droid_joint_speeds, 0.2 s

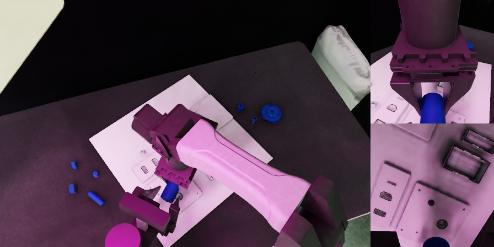R joints 31 120 108 -76 6 76, 329 -25 98, 8 -8 -99, -71 -71 0, 29. L joints -36 84 27 42 8 3, 308 -3 93, 69 -68 -26, -70 -71 -1, 50. Camera 144 8 757, 45 -15 -88, -31 -95 0

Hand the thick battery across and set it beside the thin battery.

[0.00, 0.00, 0.00, 0.00, 0.00, 0.00, 1.00, 0.00, 0.00, 0.00, 0.01, 0.00, 0.00, 0.33]
